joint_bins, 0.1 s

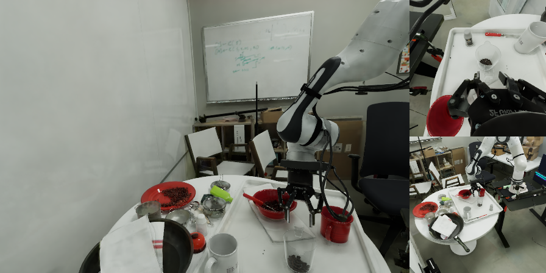R joints -30 31 13 -126 37 130 33, 465 -26 95, -12 62 -77, 99 17 -1, 54. Camera 394 549 512, 55 -80 -24, -83 -55 -7

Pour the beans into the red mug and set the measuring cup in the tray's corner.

128 128 128 128 128 129 128 169
